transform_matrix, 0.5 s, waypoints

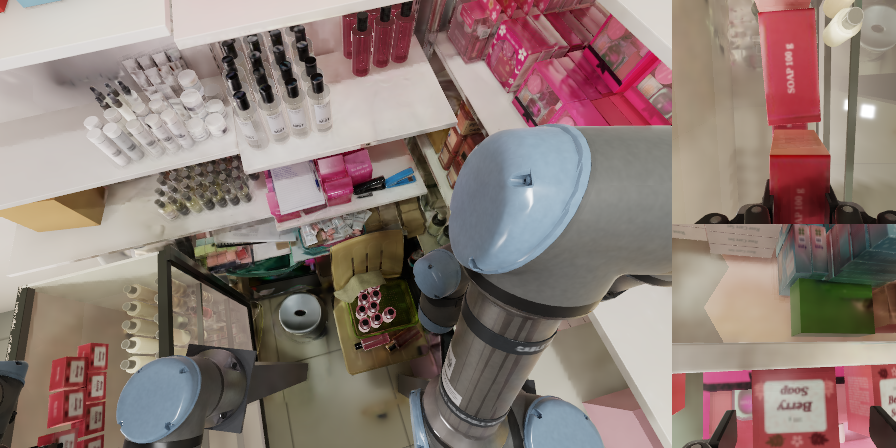R 391 -372 336, 54 -80 -26, 83 56 1, 88. L -165 654 145, 0 -1 -100, 33 -94 1, 32. Camera 77 2 937, 41 8 -91, 10 -99 -5
right matrix: -0.140 0.829 0.541 0.391 0.216 0.559 -0.801 -0.372 -0.966 0.005 -0.257 0.336; gripper: 0.088
left matrix: 0.943 0.332 -0.002 -0.165 0.332 -0.943 -0.009 0.654 -0.005 0.008 -1.000 0.145; gripper: 0.032

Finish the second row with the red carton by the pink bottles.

right matrix: -0.137 0.828 0.544 0.391 0.222 0.561 -0.798 -0.374 -0.965 0.012 -0.261 0.335; gripper: 0.087
left matrix: 0.941 0.338 0.002 -0.166 0.338 -0.941 0.000 0.659 0.002 0.000 -1.000 0.140; gripper: 0.000
